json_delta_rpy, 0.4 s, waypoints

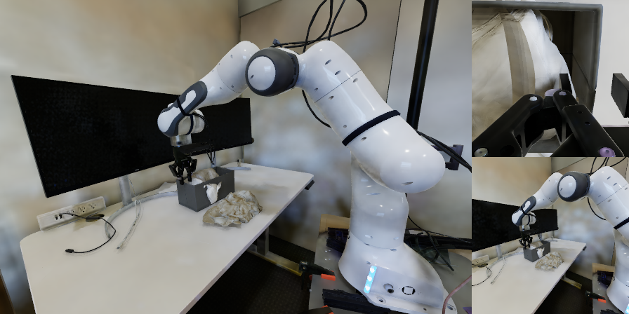R 696 -81 142, -2 -1 -100, 20 98 -1, 40. Camera 121 523 430, 44 -87 -22, -89 -45 -3

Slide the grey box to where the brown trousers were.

{"arm": {"position": {"x": 8.0, "y": 1.5, "z": -28.0}, "rotation": {"roll": 0.3, "pitch": -1.0, "yaw": 0.0}, "grip": 0.00}}
